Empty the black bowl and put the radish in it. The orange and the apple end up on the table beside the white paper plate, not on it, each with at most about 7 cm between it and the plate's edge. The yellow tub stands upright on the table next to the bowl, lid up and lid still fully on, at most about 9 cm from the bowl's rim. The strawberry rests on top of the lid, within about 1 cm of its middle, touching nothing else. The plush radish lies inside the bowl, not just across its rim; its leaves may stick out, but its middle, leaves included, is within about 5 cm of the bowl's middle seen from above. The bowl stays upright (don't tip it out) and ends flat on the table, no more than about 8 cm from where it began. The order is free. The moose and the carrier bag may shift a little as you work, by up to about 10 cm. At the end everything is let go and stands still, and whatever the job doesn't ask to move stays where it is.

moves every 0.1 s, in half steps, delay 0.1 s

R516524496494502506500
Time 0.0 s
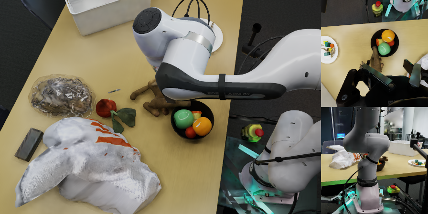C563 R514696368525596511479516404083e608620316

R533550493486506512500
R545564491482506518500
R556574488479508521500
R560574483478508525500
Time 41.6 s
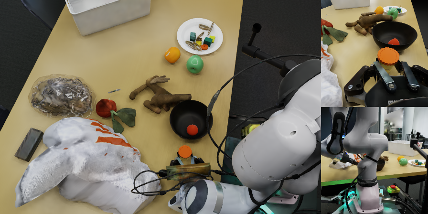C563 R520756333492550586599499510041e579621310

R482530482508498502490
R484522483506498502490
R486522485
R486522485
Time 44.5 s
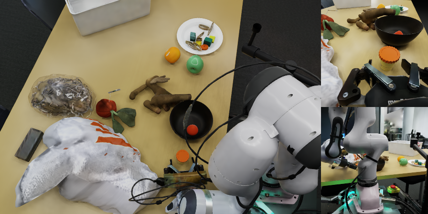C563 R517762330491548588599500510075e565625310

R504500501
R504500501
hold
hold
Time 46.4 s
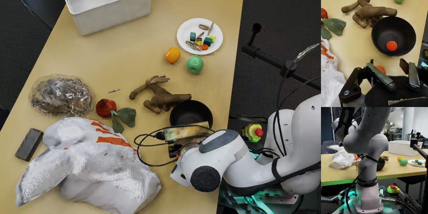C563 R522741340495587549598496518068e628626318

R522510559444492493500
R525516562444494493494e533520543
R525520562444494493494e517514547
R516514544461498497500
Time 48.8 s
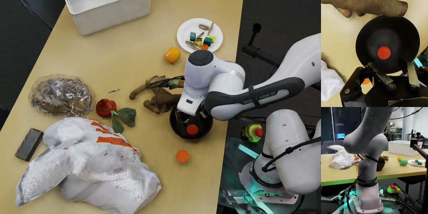C563 R529748361503599486596501527062e629628337

hold
hold
hold
hold
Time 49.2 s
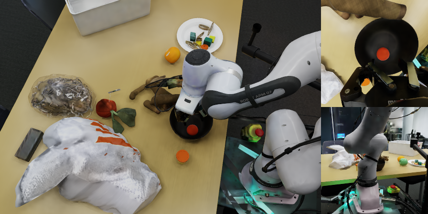C563 R529748361504599486596500527062e627627337

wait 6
R500524492
R503544489
R502554486
R499560489
R497558495
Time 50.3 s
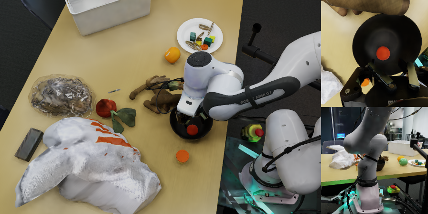C563 R530752359504599483596501527062e626627338

R496554499
R495548503506498500500
R495542503506498500500
R496538505506498500500
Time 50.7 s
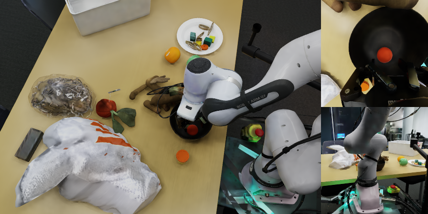C563 R530758358504599483596501527062e622626338

R496532505
R496532505
R497530503
R497528503e475494507
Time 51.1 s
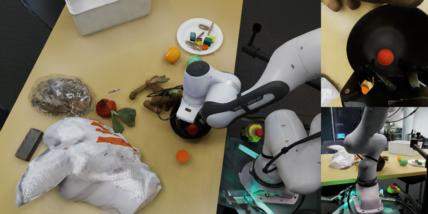C563 R530760358504599484596500527062e619625339

R497524503e479496508
R496520505
R496516507506500502500
R496514507508500502500
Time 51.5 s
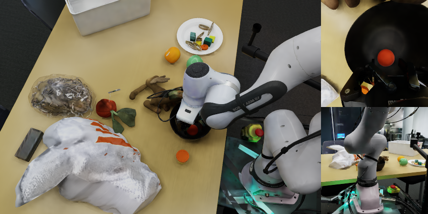C563 R530762357504598483596500527062e618625340

R496514507508500502500
R498514508508500502460
R498514506506500500460
R501510504504502499460
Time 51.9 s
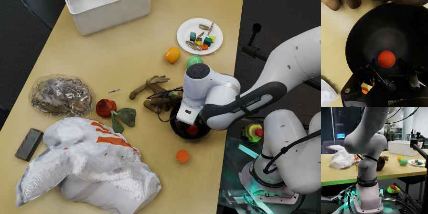C563 R530763358503599485596501528050e617625340

R499506502502502499460
R499502502500502500460
R500500500500500500460
R500500500500500500460
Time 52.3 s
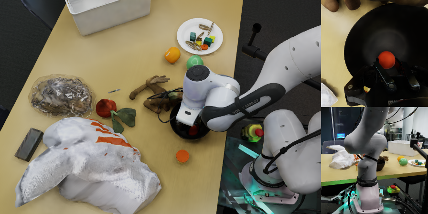C563 R530764358503599486596500527041e616624340

R500500500500500500460
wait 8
R499460502500504500490
R498420506500508500490
R499388502500522500490
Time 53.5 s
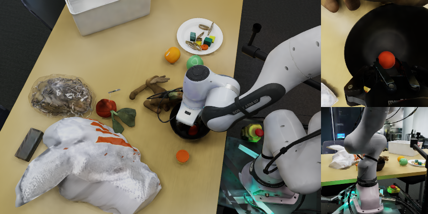C563 R530762358504599486597500526041e618625339

R500366500499536502490
R500378487497540503490
R500398473494540505490
R492424450495542503490
